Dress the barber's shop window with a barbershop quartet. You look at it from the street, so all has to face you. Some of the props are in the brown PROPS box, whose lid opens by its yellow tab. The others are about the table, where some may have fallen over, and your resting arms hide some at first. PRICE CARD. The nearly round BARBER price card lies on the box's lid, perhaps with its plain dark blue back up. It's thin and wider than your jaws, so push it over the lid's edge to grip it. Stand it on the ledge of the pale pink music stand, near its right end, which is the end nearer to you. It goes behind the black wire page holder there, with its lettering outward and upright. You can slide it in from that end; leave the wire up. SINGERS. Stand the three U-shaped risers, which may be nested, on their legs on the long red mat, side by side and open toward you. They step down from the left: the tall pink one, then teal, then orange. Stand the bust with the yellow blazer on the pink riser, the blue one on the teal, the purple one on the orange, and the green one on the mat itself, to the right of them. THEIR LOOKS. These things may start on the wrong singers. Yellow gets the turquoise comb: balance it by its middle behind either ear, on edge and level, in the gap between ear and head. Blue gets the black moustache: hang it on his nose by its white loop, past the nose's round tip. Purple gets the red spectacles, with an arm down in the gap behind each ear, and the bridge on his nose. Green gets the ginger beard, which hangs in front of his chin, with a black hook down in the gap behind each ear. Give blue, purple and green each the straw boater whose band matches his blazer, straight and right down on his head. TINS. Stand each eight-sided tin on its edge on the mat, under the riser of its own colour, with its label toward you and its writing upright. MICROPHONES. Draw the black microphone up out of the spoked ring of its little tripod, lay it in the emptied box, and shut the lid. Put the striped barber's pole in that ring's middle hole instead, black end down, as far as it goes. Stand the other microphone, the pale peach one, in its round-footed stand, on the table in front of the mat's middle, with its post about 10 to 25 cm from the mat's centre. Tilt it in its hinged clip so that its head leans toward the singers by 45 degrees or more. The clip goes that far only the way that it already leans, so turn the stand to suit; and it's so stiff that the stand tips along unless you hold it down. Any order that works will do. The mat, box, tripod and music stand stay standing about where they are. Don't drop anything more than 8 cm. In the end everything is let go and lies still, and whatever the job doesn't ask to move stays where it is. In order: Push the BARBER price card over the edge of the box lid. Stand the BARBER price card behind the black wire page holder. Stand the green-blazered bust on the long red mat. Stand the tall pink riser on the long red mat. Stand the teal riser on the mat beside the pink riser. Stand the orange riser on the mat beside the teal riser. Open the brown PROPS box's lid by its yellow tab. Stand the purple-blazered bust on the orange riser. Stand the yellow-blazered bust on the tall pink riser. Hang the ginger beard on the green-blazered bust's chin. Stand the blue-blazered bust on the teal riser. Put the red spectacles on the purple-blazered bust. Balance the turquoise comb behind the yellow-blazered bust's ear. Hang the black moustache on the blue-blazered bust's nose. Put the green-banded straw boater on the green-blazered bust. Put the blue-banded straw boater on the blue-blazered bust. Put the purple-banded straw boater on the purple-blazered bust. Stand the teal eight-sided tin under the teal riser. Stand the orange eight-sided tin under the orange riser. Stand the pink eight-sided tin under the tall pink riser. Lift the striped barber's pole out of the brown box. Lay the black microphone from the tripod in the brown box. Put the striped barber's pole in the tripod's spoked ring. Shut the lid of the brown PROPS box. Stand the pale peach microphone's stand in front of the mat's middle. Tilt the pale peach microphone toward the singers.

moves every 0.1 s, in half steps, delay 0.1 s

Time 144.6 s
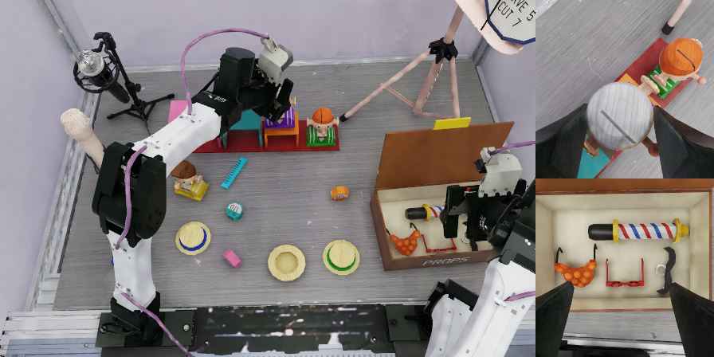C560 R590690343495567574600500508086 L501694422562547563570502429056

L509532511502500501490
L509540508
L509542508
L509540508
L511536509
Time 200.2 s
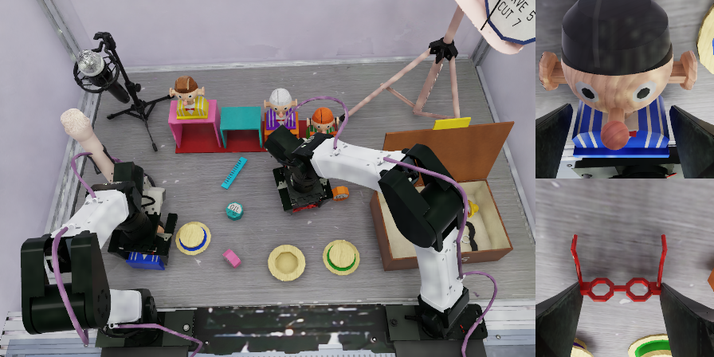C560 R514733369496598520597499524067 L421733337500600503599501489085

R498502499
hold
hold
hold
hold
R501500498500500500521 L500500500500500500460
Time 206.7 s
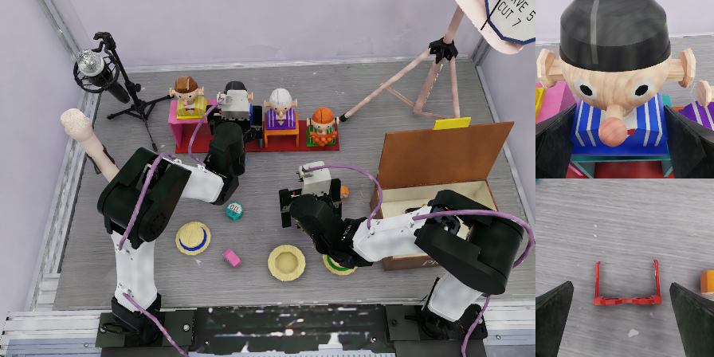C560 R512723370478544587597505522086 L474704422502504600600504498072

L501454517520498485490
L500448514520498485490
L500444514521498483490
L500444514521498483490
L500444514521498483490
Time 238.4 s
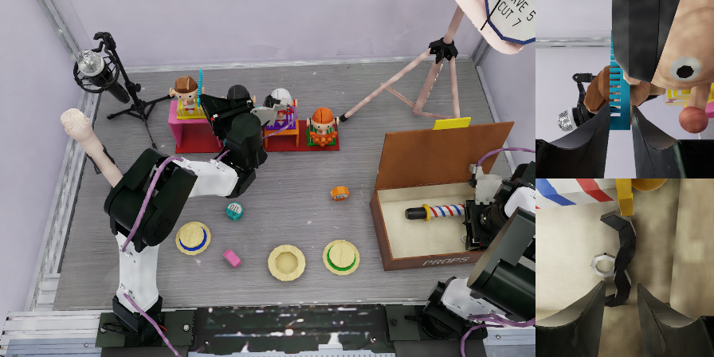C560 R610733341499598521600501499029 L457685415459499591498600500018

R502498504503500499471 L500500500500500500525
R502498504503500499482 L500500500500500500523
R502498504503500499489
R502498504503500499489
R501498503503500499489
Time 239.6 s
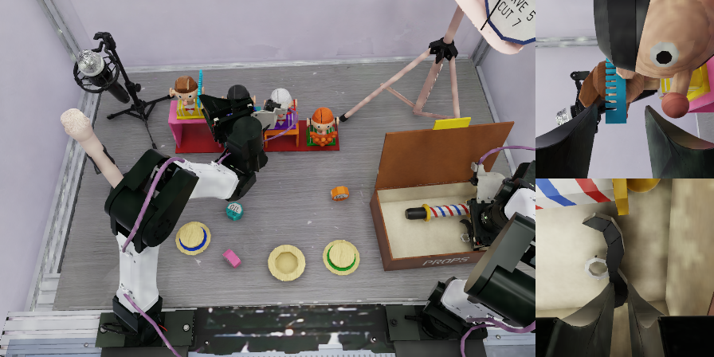C560 R611729343504596527600496499012 L458687412459500591496600498041

R499448504527498482490 L504472418504492476500
R496444499531498480490 L489490423495490465500
R489442495533498476490 L479494435493490457500
R484440494534498477490 L477496444493490452500
R475440498533498483490 L481508449491492456500
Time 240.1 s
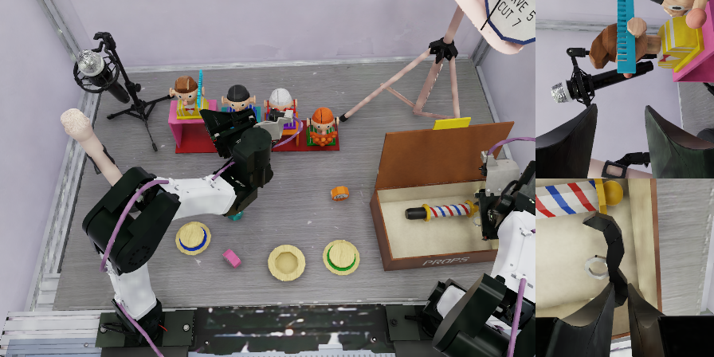C560 R613713346521584551597478496012 L459682399458507590515599499041

R466440504531502490490 L485516451489494459500
R466464504521502497490 L490512462492494468500
R456470509514508512490 L490500464495494468500
R451468513510514521490 L492492466499494466500
R439458519510518528490 L491486463500494464500
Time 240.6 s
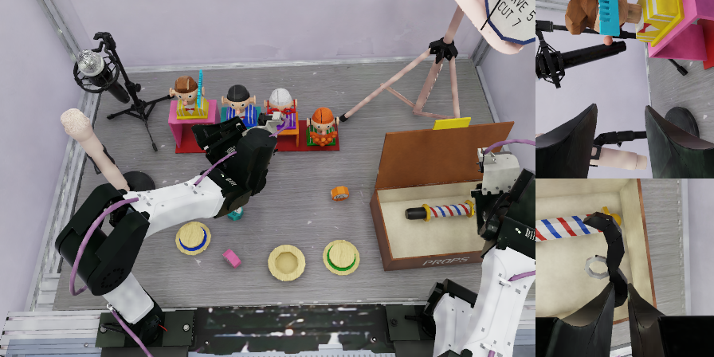C560 R605702347523572566597475494012 L456686392457520588531595494041

R437442525516524530490 L490482457501492460500
R437440525518528531490 L490480454500492457500
R441446523515530532490 L488484453499492458500
R441448523514532533490 L487486451497492457500
R442448526514532533490 L486488449497492457500
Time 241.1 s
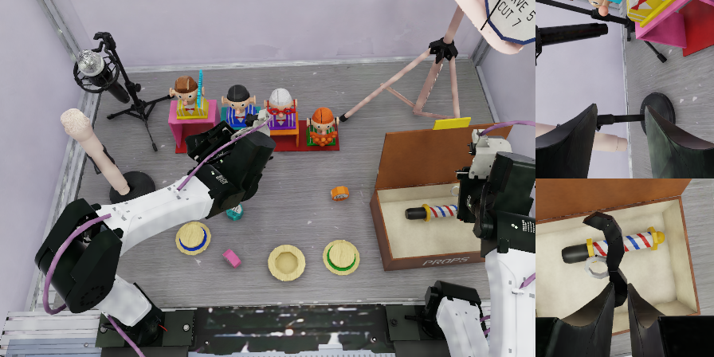C560 R592692352514569571599491489012 L454686385458529586549587495041

R442452529514532533490 L487486451497492457500
R441454530514532533490 L487486448497492457500
R443454531517534533490 L487486448496492456500
R443454534518534531490 L488486449496492459500
R444452537519534532490 L487484448495492458500
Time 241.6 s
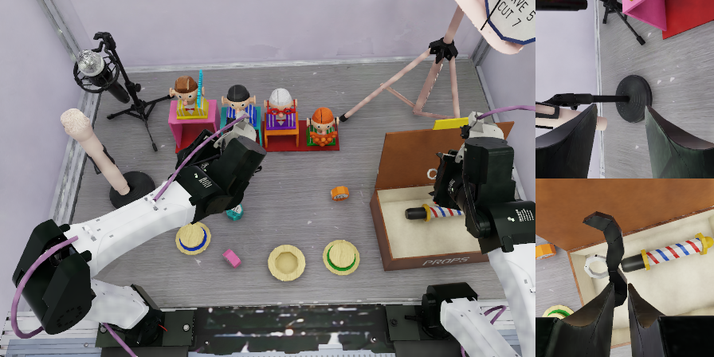C560 R576682357506564576597514480012 L450686376463541584569572495041

R442452540519534532490 L487486448495490458500
R444450544522534532490 L487486448496490459500
R440450546525534531490 L485486447496490459500
R437448551528534533490 L482486447496490459500
R438446553528534533490 L481490449495490461500
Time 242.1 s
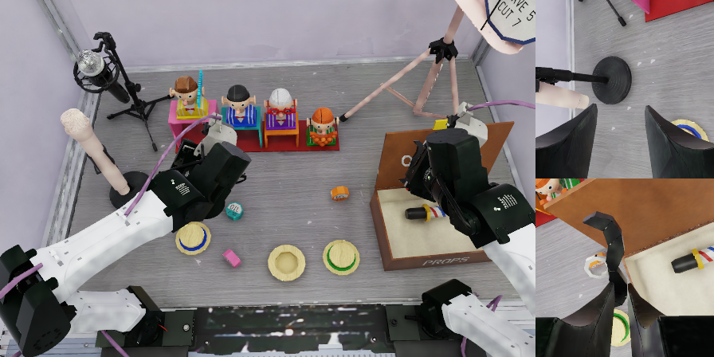C560 R562677361502561580591532473012 L448685368470550581584554498041

R435446558532534536490 L481494446492490461500
R433446561533534537490 L480500443491490463500
R432450558533532534490 L480504443490490464500
R429452559533532537490 L479506442490490464500
R428450558535532538490 L475510440488490463500
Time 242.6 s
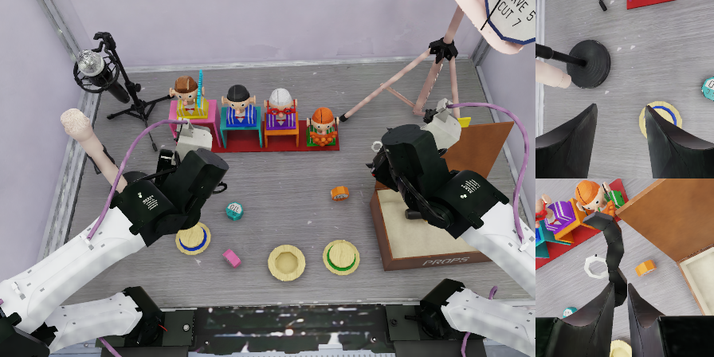C560 R547674367501554584582548468012 L446682360481556581595532500041

R431450557535530538490 L474514442486490467500
R428456558534530539490 L474516442486488467500
R425458558535530541490 L477516441486490467500
R427460555534528539490 L479518442485490468500
R423466554534528539490 L477518441485490468500
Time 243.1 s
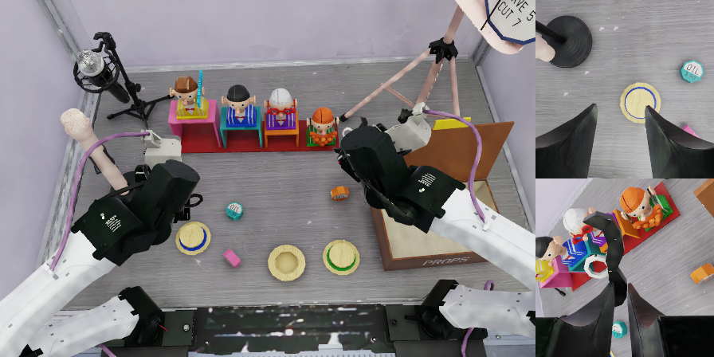C560 R531673374501543590568566468012 L443682351491562578599510503041

R423468554534528542490 L477516441486490467500
R427470552534526539490 L479518442485490468500
R425474551534526542490 L480516441485490468500
R426478549534526542490 L482516440483492467500
R428480546533526541490 L485516439485494468500
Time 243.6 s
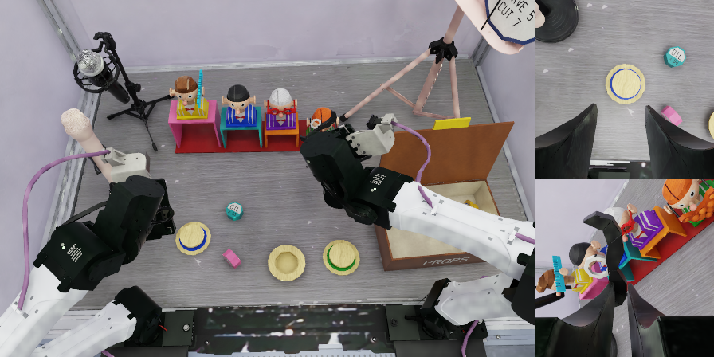C560 R517674381502533594554579471012 L440682343500564577599490508041

R427488545532526543490 L487516443487494469500
R427488545532526543490 L494516448487498472500
R429488544532524546490 L495516453485498476500
R431496543530524544490 L499514466487500484500
R432502541530524544490 L505512474489504491500
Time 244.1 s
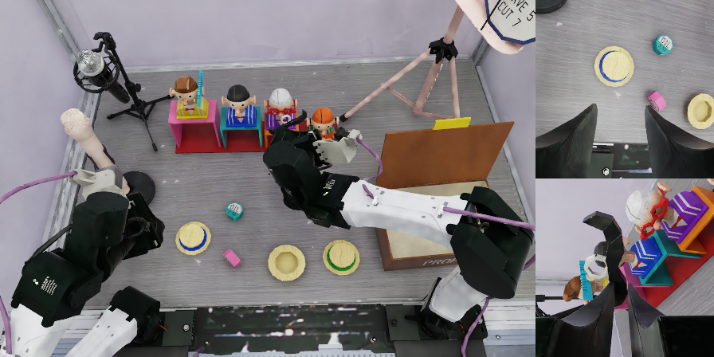C560 R500680389505521598535591479012 L436682335506565576594471517041

R431504538530524544490 L511512481491510496500
R431512535530522544490 L507510486493508500500
R436518531529522543490 L502510487494506501500
R438520531526522544490 L501508488494504501500
R462506520522518536490 L498508489
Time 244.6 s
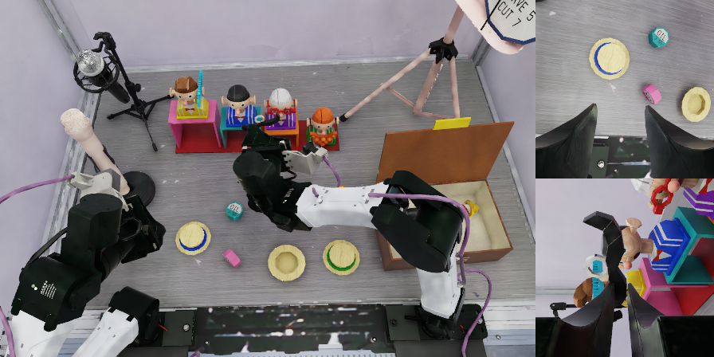C560 R486688395510511599518598487012 L437683334510567574594469515041

R468506519518516531490 L498504492
R476506518515514524490 L498502496
R471510522513514523490
R473524518510512517490
R482526512507510512490
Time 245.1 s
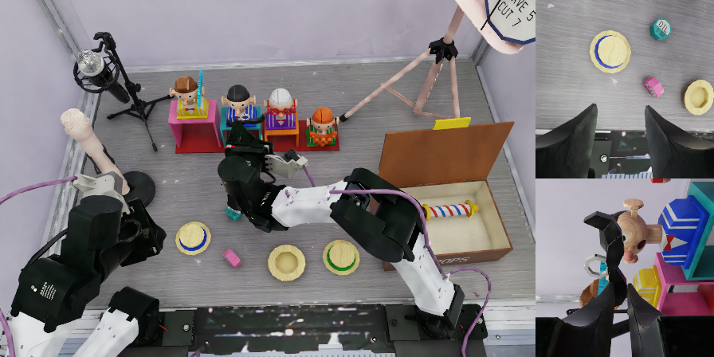C560 R477692400514504599503600495012 L437684333511568572594470514041

R486518510505508511490
R490510508504508508490
R492508509504508508490
R493514510502506504490
R494520508501506503490
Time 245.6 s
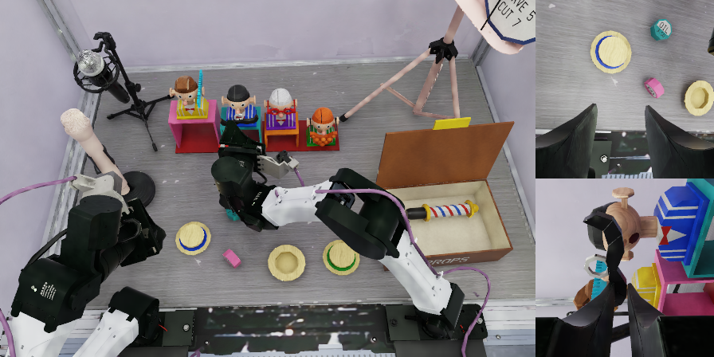C560 R474694403515503599499600498012 L437684333511568572594470514041

R495522511502506501490
R496520509502506501490
R500518507500506500490
R503516502
R506510502
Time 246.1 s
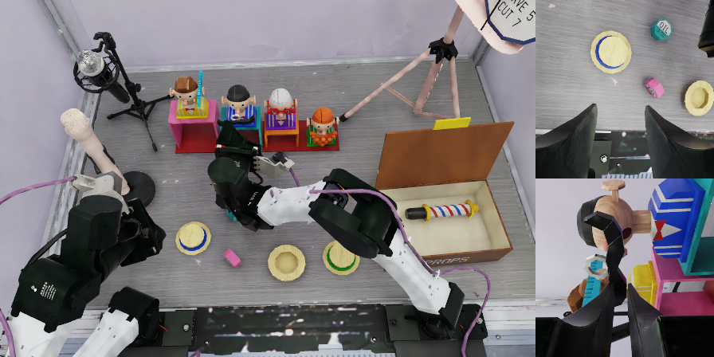C560 R472696404515502599499600498012 L437684333511568572594470514041

R506510502
R508510503500506500490
R506510502
R504510501
R503506499
hold
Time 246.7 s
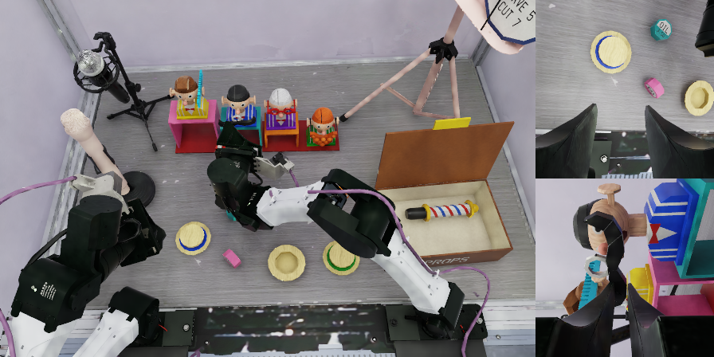C560 R473697404517503598499600497011 L437684333511568572594470514041

R502496501
R500496500
R500496500
R500496500
hold
hold
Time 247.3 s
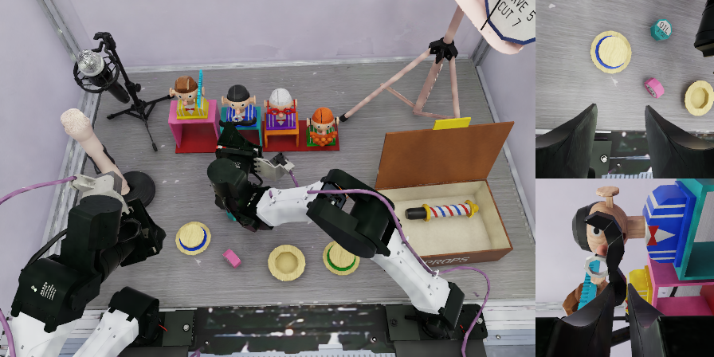C560 R473697404518502598499600498011 L437684333511568572594470514041

hold
R501500506
R502500511502502501490
R503502514
R502504518502504501490
R504508519
R503510517
R502508511
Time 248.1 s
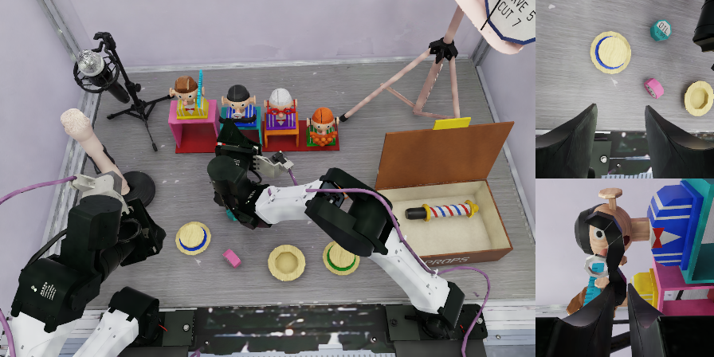C560 R473696406519501598496600499011 L437684333511568572594470514041

R503508507
R502508504
R502510504
R502510504
R501510503
R501506503
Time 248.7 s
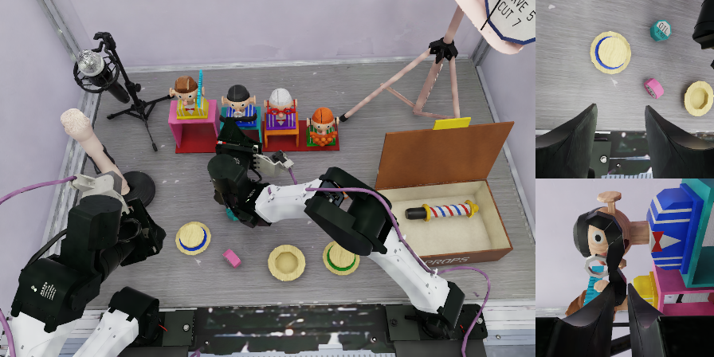C560 R474697407520501598496600499011 L437684333511568572594470514041

hold
hold
hold
hold
hold
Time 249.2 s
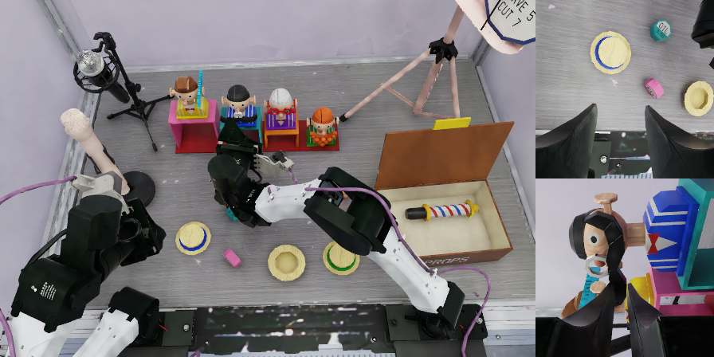C560 R474697407520501598498600499011 L437684333511568572594470514041

R500500507501502503490
R498500513
R498500513
R500508514
R502512516500502500490
R500512514
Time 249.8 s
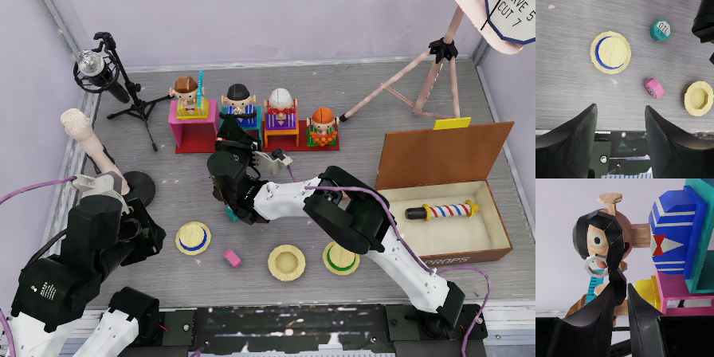C560 R473696409521501598496600500011 L437684333511568572594469514041

R502512516
R500508514502502501490
R499506512
R496506507
R499504502
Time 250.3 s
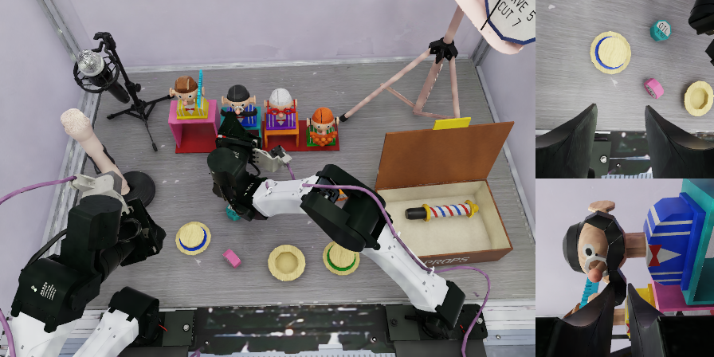C560 R474698412522501597496600500011 L437684333511568572594469514041

hold
hold
hold
hold
hold
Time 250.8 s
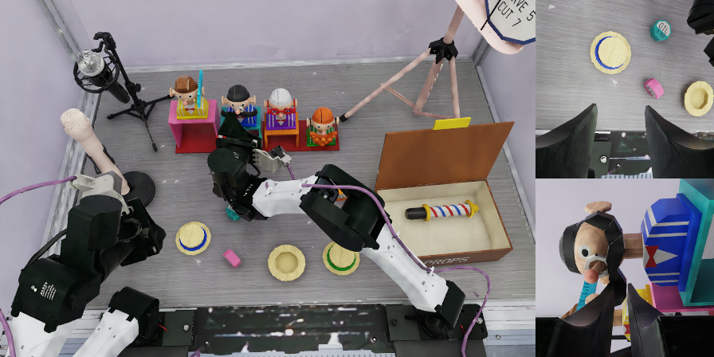C560 R474698412523500597496600501011 L437684333511568572594469514041

hold
hold
hold
hold
R500504500500500500540 L500500500500500500539
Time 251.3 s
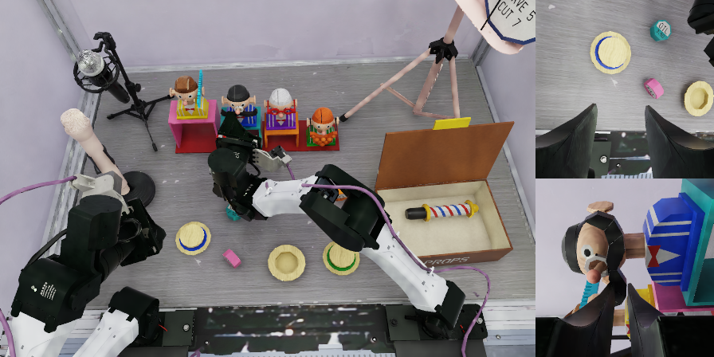C560 R474698412523500597495600501011 L437684333511568572594469514041

R500504500500500500540 L500500500500500500539
R500502500500500500540 L500500500500500500529
R500504500498500499534
R500504500498500499530
R500504500498500499519
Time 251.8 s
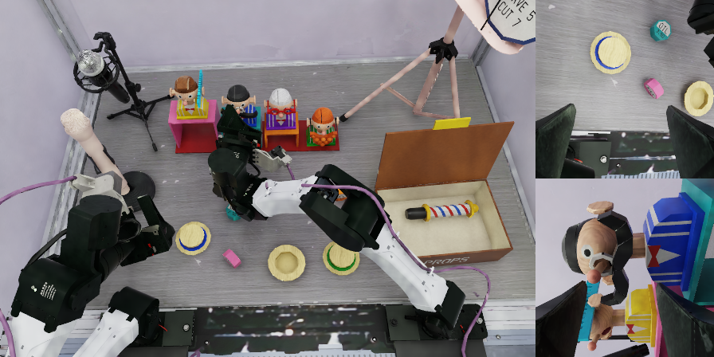C560 R474698412523500597495600501071 L437684333511568572594469514080

hold
hold
hold
hold
hold
hold
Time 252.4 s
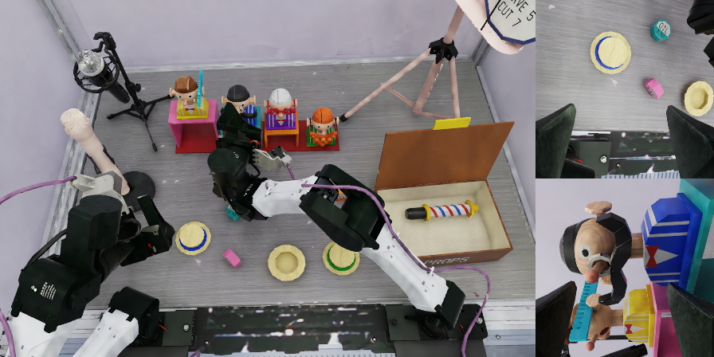C560 R474699412523501597496600500081 L437684333511568572594469514080

R497486479502502504500
R496472456504504508500
R493484435502500504500
R490494414499498497500
R507492413499490487500 L508516524501496503500
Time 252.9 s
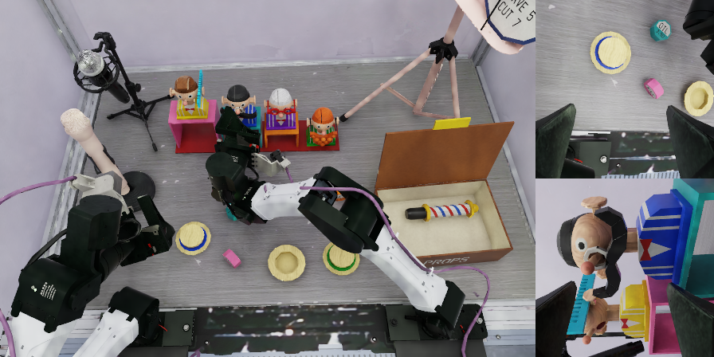C560 R472702407522502598499600498081 L437684333511568572594469514080

R526470426499484483500 L515530549502492504500
R540452447502486487500 L518540560501490506500
R538438458502482487500 L522558568500486507500
R531442461503478485500 L523560571503482507500
R532458456501476481500 L527562571508482506500
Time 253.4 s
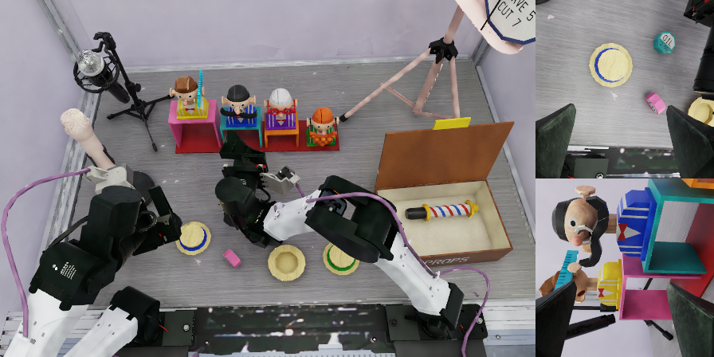C560 R478703395513503599513599495081 L440690341505568573595473518080

R533468457498476477500 L526568568511480505500
R532472459500476476500 L529570565516478506500
R534472460500476476500 L528570559518478505500
R536476457498476474500 L526574551521476504500
R539480456499476473500 L523576544524476504500
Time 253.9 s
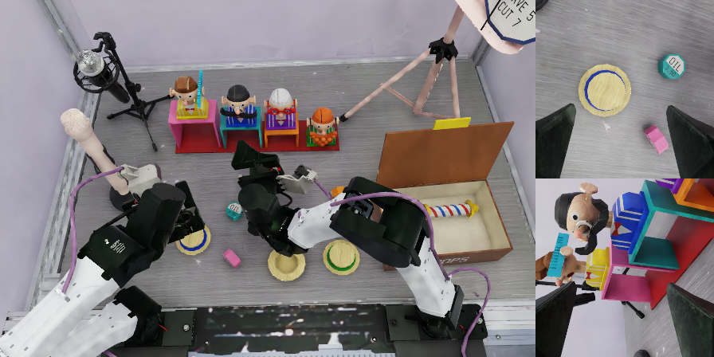C560 R485704388501507600531595493081 L446705351495566575594478525080

R533480462498478477500 L517564536523478501500
R536484457497476472500 L512554525526480501500
R542488451496472466500 L508544520527480499500
R551496442493468459500 L504530512522484500500
R553496439493466457500 L496516509514486500500
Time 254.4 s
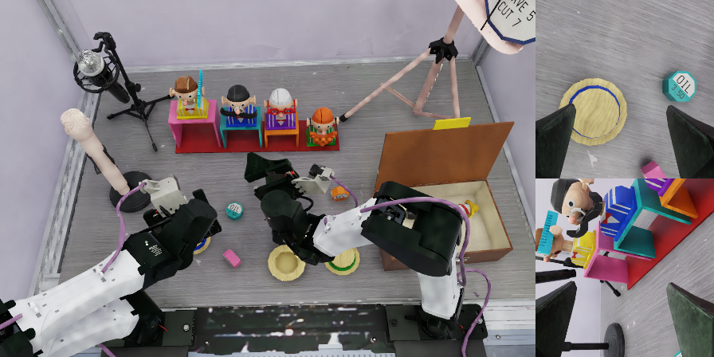C560 R493703380488512599548588495081 L450717355488557581593478530080

R550500440492464454500 L492502509510490499500
R551508438492464451500 L490504501506492502500
R552516436491464448500 L488508497503496502500
R553522435491464448500 L486510493
R555526433491464448500 L488512492
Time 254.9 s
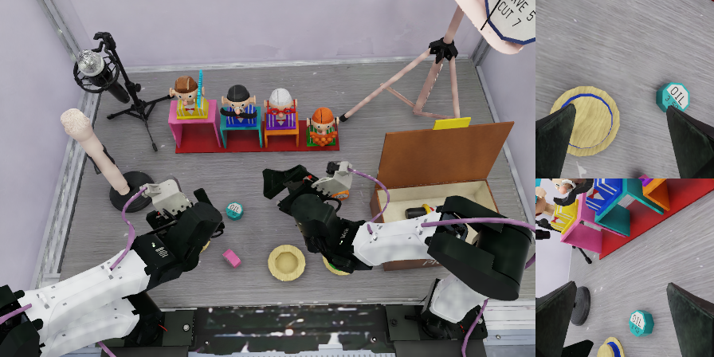C560 R501701371475521594565576501081 L450717356485554583591475532080

R557530432490464447500 L493508493
R559534434490464447500 L496506495
R562534433489464445500 L498506496
R563540431489464445500 L498504496
R564542430487462443500 L499504497
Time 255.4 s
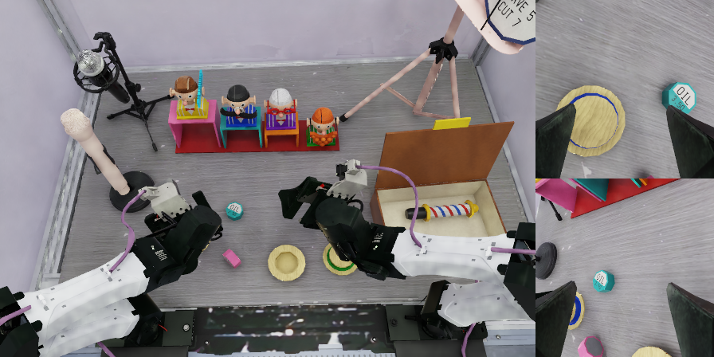C560 R511701359463535586582556513081 L449718356484553583591476533080

R565546428487462443500
R568548428487462441500
R570548429489462442500
R567544429487464443500
R550532447492472458500
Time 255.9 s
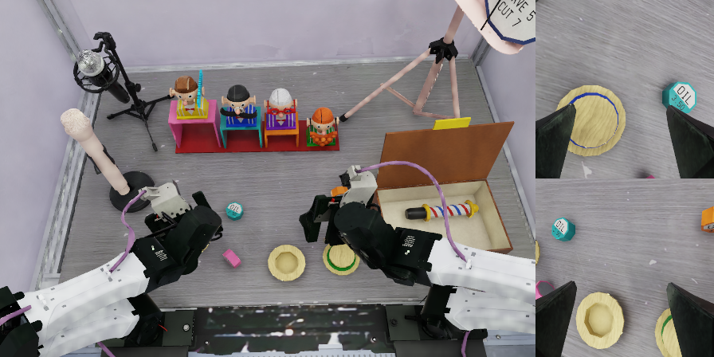C560 R522705348460552575591532527081 L449718356484553583591476533080

R539534456495476465500
R528530466496478473500
R522528471497480479500
R517524475498484484500
R509526482501488491500
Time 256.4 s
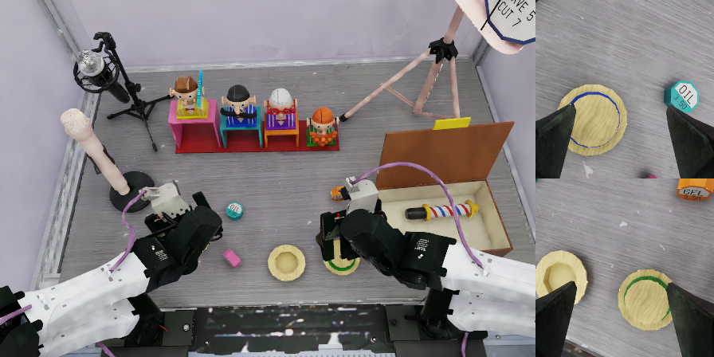C560 R528710342462562568592519534081 L448718355484554583592477533080

R506530487502490494500
R503532492503492495500
R498526496504494498500
R493520500505494503500
R489520502505494503500
